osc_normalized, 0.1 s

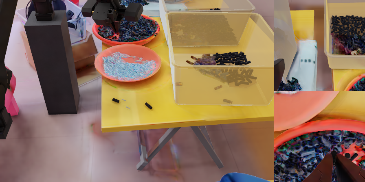R 290 56 70, 15 18 -97, -91 40 -7, 2. L 349 316 304, 79 2 -62, 2 -100 -1, 86. Camera 308 -787 499, 4 77 -64, 100 -6 0

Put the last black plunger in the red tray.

[-0.029, 0.129, -0.033, -0.003, 0.011, 0.053, 1.00, 0.000, 0.000, 0.000, 0.000, 0.000, 0.000, -1.00]
